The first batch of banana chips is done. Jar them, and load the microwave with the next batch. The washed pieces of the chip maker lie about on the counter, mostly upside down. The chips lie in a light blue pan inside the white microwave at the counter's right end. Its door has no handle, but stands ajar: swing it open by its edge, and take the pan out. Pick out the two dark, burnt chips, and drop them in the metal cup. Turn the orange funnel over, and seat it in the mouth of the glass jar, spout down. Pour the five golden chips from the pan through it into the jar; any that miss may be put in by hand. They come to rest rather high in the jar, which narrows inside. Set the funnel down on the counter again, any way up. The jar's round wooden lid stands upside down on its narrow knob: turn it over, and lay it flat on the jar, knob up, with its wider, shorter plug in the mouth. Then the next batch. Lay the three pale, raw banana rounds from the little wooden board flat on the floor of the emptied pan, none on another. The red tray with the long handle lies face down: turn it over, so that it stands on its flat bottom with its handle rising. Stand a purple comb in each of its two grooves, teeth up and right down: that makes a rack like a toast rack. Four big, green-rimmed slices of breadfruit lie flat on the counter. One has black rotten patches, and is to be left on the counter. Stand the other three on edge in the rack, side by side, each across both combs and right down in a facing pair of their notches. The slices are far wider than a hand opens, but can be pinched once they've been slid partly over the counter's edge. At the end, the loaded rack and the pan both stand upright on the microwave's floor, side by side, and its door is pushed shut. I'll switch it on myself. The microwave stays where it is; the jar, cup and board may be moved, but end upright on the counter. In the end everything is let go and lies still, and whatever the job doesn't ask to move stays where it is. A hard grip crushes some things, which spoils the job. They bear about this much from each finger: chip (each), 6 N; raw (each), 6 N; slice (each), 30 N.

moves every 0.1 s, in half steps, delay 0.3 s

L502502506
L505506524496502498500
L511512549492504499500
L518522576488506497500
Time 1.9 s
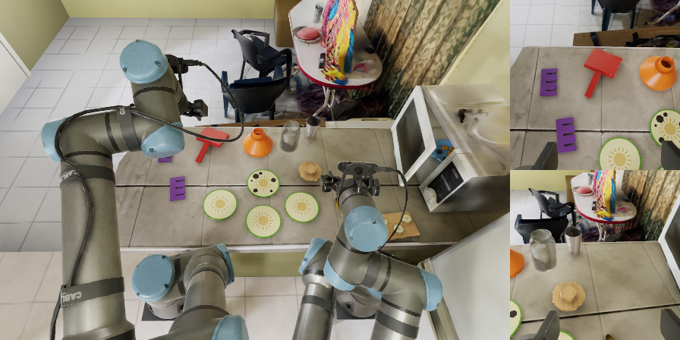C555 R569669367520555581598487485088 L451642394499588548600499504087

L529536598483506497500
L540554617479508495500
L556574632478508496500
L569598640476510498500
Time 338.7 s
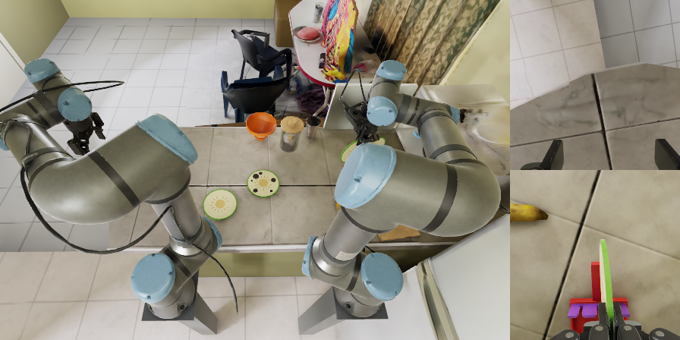C555 R605700425500600500464500593006 L364692405500600500516500599079

R512500503
hold
hold
hold
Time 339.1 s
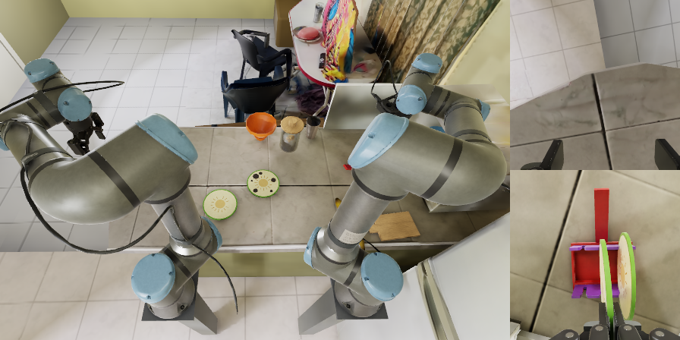C555 R628700431500600500464500593006 L364692405500600500516500599079

R497514500
R496524501
R496534501
R496532501
R494530499
R493526500
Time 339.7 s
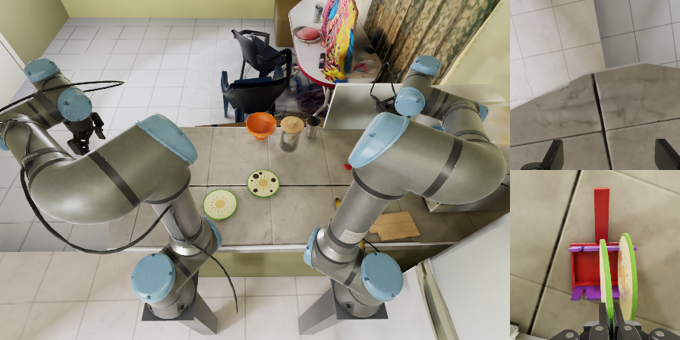C555 R628703432500600500464500593006 L364692405500600500516500599079

R496522501
R497520500
R499520498
R499520498
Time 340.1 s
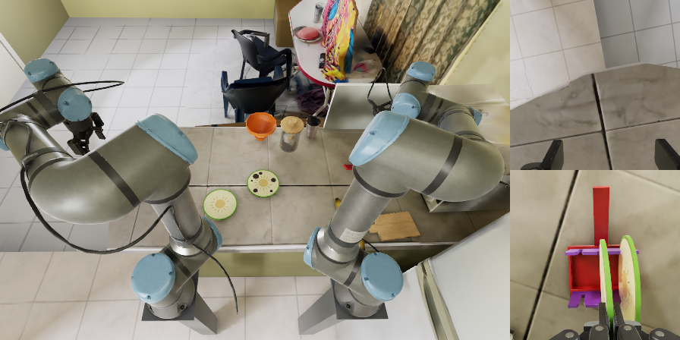C555 R627708432500600500464500593006 L364692405500600500516500599079

R498518501
R498514501
R500514500
R499512498
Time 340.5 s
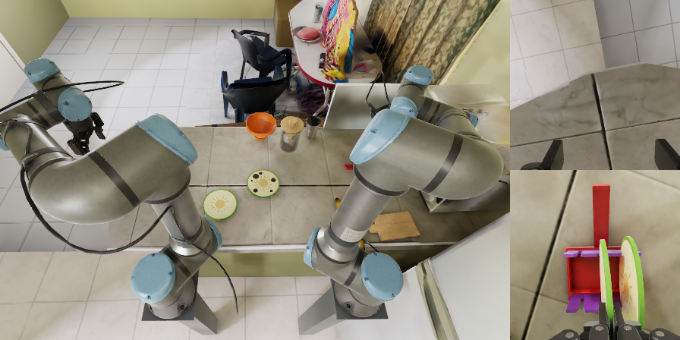C555 R627711432500600500464500593006 L364692405500600500516500599079

R499512498
R499510498
R500510500
R500510500
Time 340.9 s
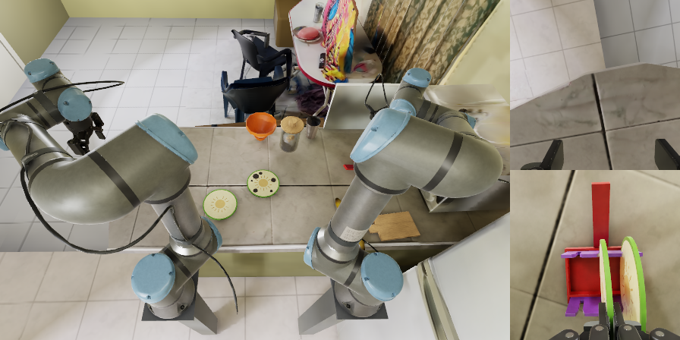C555 R627713432500600500464500593006 L364692405500600500516500599079

R500510500
R499508498
R499506498
R499506498
